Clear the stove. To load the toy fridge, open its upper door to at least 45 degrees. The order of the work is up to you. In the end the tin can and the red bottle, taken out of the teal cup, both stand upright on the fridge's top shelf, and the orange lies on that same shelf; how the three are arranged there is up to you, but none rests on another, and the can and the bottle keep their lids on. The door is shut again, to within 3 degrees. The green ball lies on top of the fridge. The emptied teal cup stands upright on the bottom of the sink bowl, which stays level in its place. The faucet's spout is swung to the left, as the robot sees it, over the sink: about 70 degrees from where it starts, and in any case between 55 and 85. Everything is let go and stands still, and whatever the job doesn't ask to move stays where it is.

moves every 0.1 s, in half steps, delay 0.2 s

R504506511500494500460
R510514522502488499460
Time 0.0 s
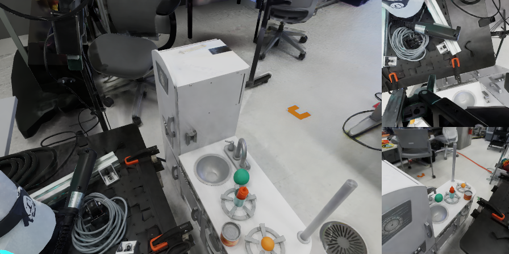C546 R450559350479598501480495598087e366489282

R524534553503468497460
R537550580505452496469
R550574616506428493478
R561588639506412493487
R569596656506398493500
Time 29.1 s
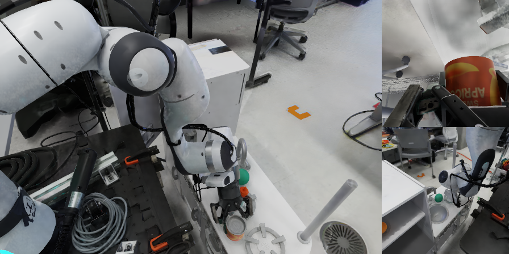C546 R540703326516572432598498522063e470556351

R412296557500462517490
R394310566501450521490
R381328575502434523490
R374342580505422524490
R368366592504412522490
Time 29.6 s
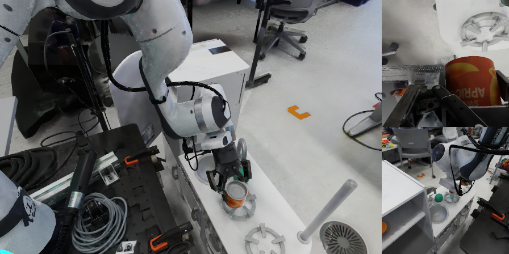C546 R537673338524573436593503538063e460528355

R363384601503406518490
R361406612502400512490
R362424621503396507490
R366442625502394506490
R371454628504394500490
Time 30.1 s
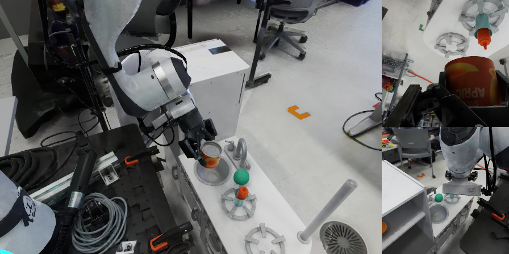C546 R515651363548578460552511585063e440501350

R379466631506394498490
R383474636507392497490
R384478640507394495490
R385480644507394495490
R395482640509404496490
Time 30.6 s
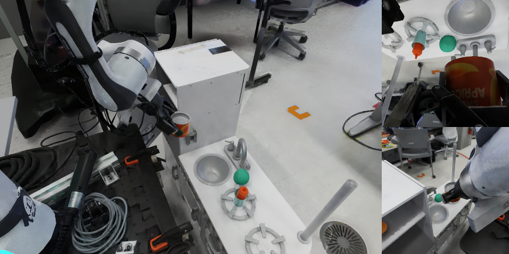C546 R492646390561579502483511598063e428494348

R404482637509412496490e515498490
R423482619508428499490e527500488
R439484600508442499490
R467484572507458497490
R479490553506470498490
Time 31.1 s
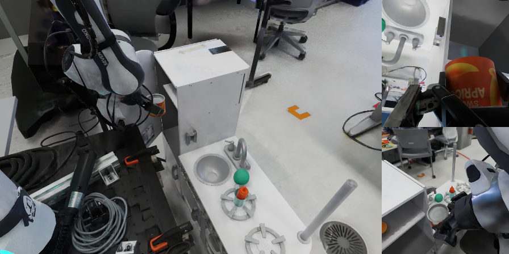C546 R472646412551578535434510574063e426494349

R489494534504482500490e532504488
R494494524505488502490e530502489
R502494516504492500490
R509492512504494499490
R505490513504494499490
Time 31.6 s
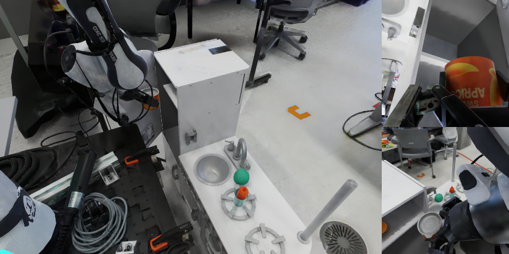C546 R467645421544578545422509562063e429495348

R504490516504494499490
R503490514504496499490
R505492507
R503496503
hold
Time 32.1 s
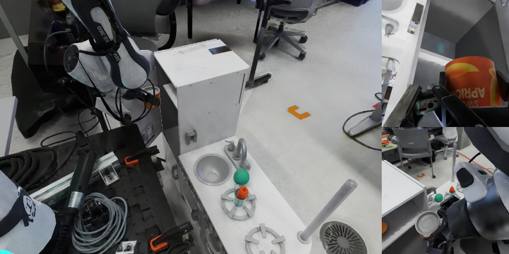C546 R468644422543577547420508560063e431495347

hold
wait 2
R504506511503500501490
R511512524503498501490
R528532562505492502490
R545552596505488502490e584574537
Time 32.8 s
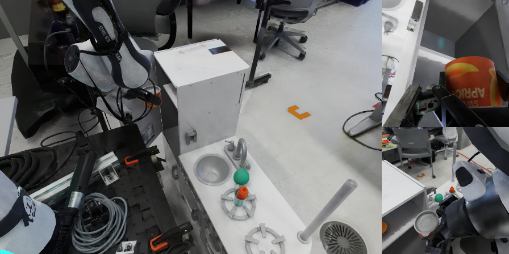C546 R468644423543577547420508560063e432495347

R565572616508492503490e606602543
R580586622507498506490
R591586594507514506490
R587578572506528504490e572602537
R573562545506536504490e549580528
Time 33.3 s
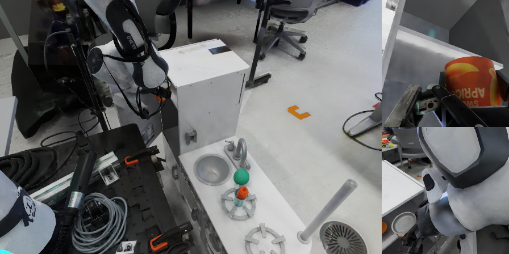C546 R478649439542573554419504558063e443505352

R564548527504540505490
R546538515501530504490
R532532511499520503490
R518526508496510501490
R510524503496506500490
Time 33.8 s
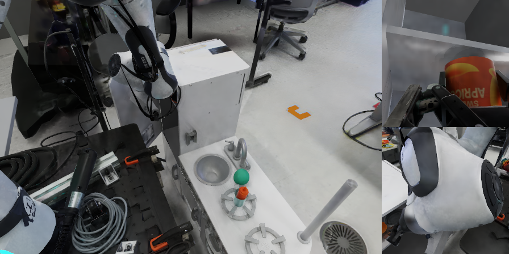C546 R491657446551571549431499573063e451517356

R506522498494502500490
R503522497494502500490
R500518496494502500490
R500516496494502500490
R500514496494502500514e508510499
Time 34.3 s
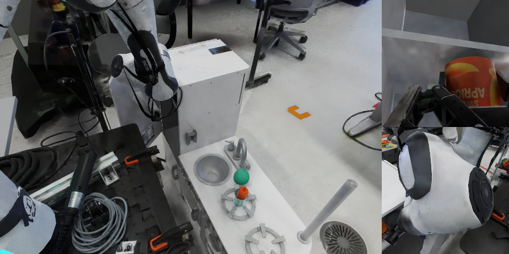C546 R493660448552571548434498575063e452520357

R500514496494502500512e508510499
R500514494494502500512
R498512494496500500507
R487508488
R475500479
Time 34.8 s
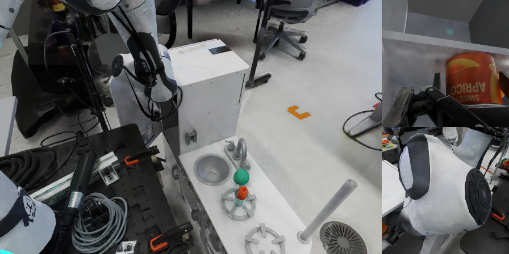C546 R494660447553571546435499576076e453521357

R452488469498492501500
R431478460500484500500
R413460462499464498500
R404442468501450497500e508434441
R414426458500456500486e504424432
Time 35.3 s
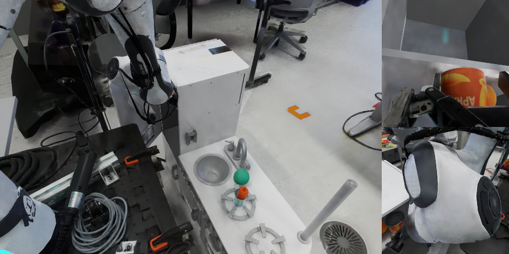C546 R487663445550573547431500572076e453520356

R428418444496466501486
R452406411485488501489
R462392388478504500500
R478380367471528498500
R487394385475530497500
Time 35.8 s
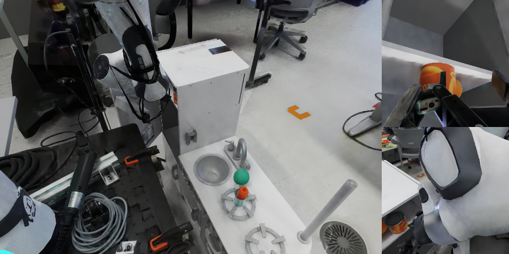C546 R474654440539575553418501558062e453511348

R495390378475538497500
R496410399482532498500e410410438
R502408380482544503500
R504426398488536502500
R510418379487546505500
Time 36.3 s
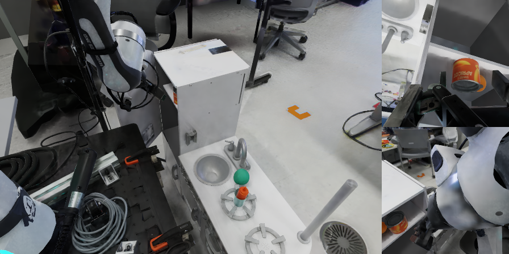C546 R474639423547583532432511573062e439494340

R508430397491538504500
R514420377492550512500
R510432396497540510500
R516422378499552513500
R512434395500544511500
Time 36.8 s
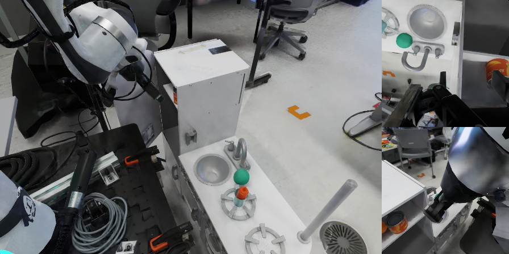C546 R476629408546588512453512588062e429485330

R520426371507558523500
R528420348515574533500
R551424325529586543500
R569430309540592549500e414474379
R587450305554590552500e447484388
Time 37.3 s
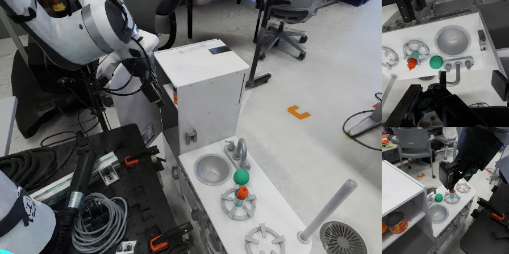C546 R480619391532595499485506599062e420479318

R597468310565586554500e482492406
R608500327575584557500e533500445
R610526350579582558500e577512488
R583530396564562546500e576514508
R601560423569564547500e630534560
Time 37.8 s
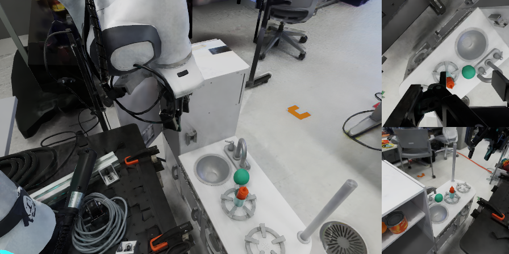C546 R497613360505598518536482592062e416477305

R623588441570566550500
R635626460567566554500e732608618
R643658465562564558500
R633688480557558560500
R619704493555554561500
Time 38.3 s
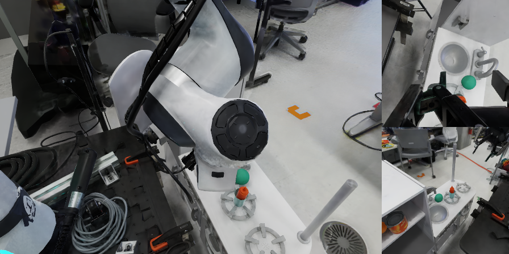C546 R510620348494580559574463557062e433481309

R609706510555552561500
R601700519556550562500
R596680522555548561500
R592660519552544557500
R580630515544538550500
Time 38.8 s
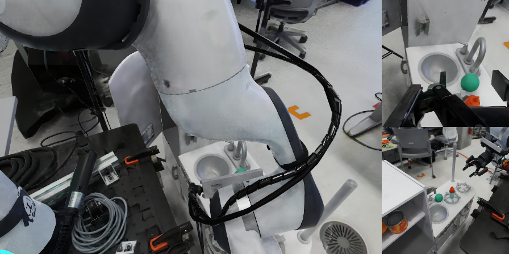C546 R533656345502547588598481507062e476520314

R571604512538530543500
R555570511528520534500
R542546510521512528500
R529522508512506521500
R517506506506502517500
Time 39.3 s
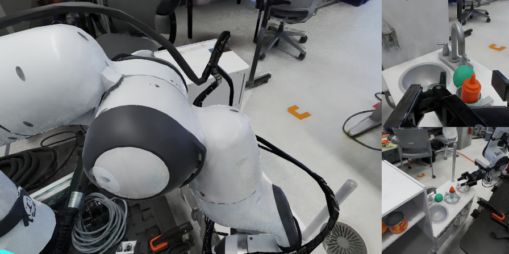C546 R544678347515526595599503483062e487552304

R508496503504500516500
R503492503503498514500
R501494502503498514500
R498496501503498514500
R496498500500498513500
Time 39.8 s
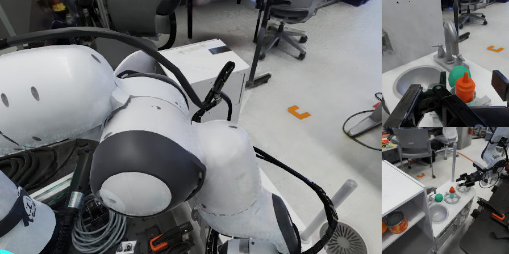C546 R548681348517522596598507481062e488558303

R493500498499498509500
R491502499500496506500e501498491
R491502499e501498491
R493500498
hold
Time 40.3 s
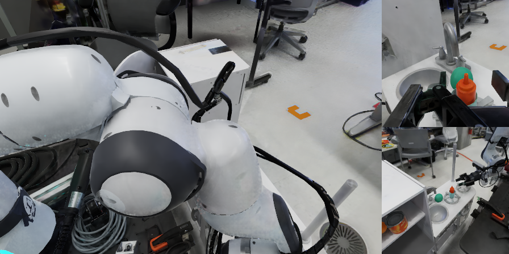C546 R548681348516522596597513481062e488558303

hold
hold
hold
hold
hold
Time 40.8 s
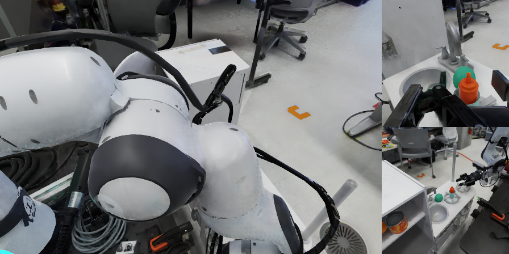C546 R547680348515522596597514482062e488558302

hold
R503514503
R504526505497500497500
R506554517
R508578527498500494500
R510580543500500494500
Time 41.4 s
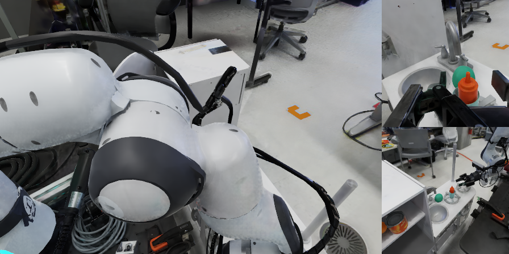C546 R547682348515523596597513482062e488560302

R512572555500500494500
R516552554502502493500
R520534552500502494500
R520522542
R517514534
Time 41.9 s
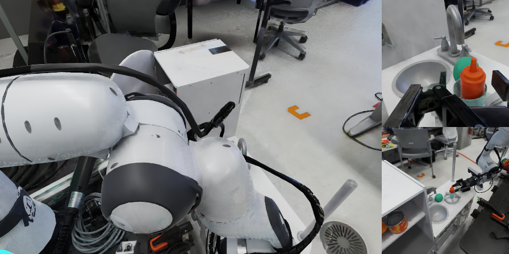C546 R548692356514522597598512483062e487569303

R513512523
R509510514
R507510508e500506504
R505510507e499506503
R505510507500504500460
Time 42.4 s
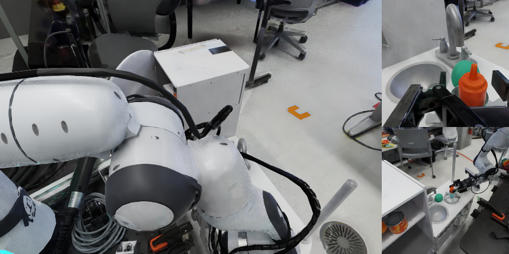C546 R549693360513522597598510484062e486572305

R502508506500504500460
R503506503500504500460
R505504502500504500460
R505502502500502500460
R503502503500502500465
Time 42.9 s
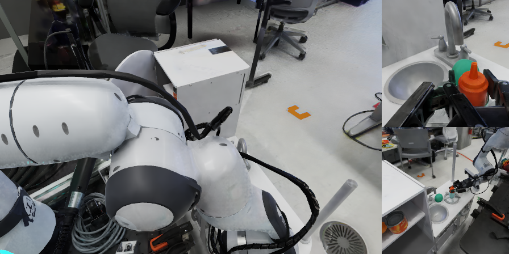C546 R550694361514523596598511483038e486572305

R501502502500500500466
R499502503500500500466
R499486503
R498470501
R497426499
R497382499
